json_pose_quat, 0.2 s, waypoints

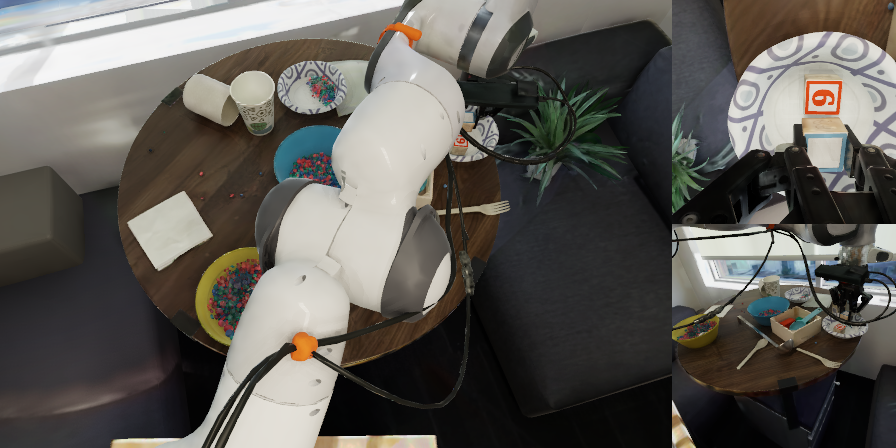R 681 -365 65, -3 -1 -100, 8 100 -1, 29. Camera 51 -113 861, 45 1 -89, 1 -100 0
{"arm": {"position": [0.681, -0.365, 0.065], "rotation": [0.015, -0.042, -0.999, 0.004], "gripper": 0.029}}

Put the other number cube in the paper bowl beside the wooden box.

{"arm": {"position": [0.694, -0.362, 0.045], "rotation": [0.001, -0.038, -0.999, 0.000], "gripper": 0.000}}
